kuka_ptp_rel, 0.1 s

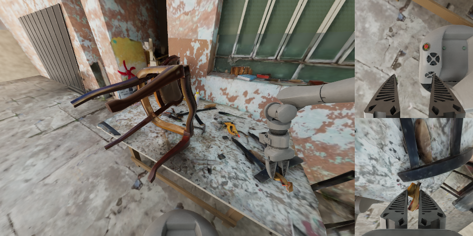R joints 71 -59 -154 -89 154 -69 -50, 322 -470 105, -32 -24 -92, 7 -97 22, 40. L joints 111 8 -11 -115 -4 49 -11, -2 331 -242, 9 0 -100, 0 -100 0, 119. Base. Camera 53 25 653, 81 0 -58, -1 -100 0

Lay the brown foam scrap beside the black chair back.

R: PTP_REL {A1 -0.41, A2 -3.06, A3 -0.12, A4 2.30, A5 -3.16, A6 -0.38, A7 2.78}
R: GRIP(0.0)
